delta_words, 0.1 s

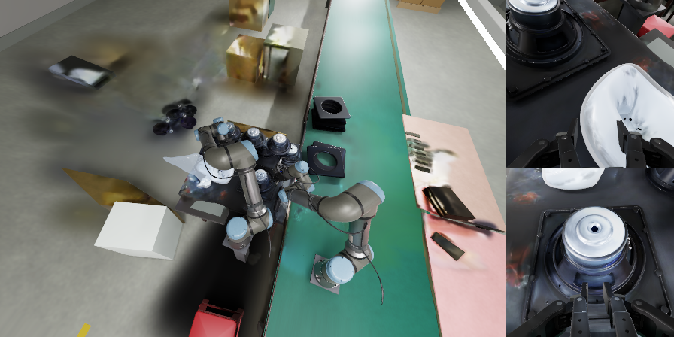R 146 1217 695, -52 83 20, 39 3 92, 23. L -169 1213 860, 21 81 -55, -82 -16 -55, 52. Camera 1304, 1 84 55, 100 -1 0

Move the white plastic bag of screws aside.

R right 0 open 1 L right 1 down 3 near 3 tipaway 0 open 1
